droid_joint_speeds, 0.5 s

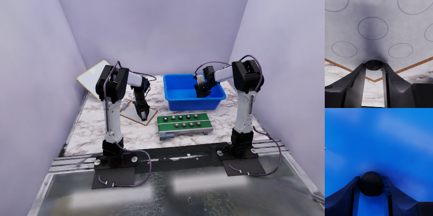R joints 8 112 71 -16 -10 -15, 438 -223 21, 49 25 -83, 43 -90 -1, 28. L joints -22 109 70 -52 1 -38, 275 172 16, -2 -1 -100, 28 -96 1, 22. Camera -386 112 710, 73 -6 -68, -8 -100 0

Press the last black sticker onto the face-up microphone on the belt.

[0.00, 0.00, 0.00, 0.00, 0.00, 0.00, 0.83, 0.00, 0.00, 0.01, -0.01, 0.00, 0.00, 0.86]
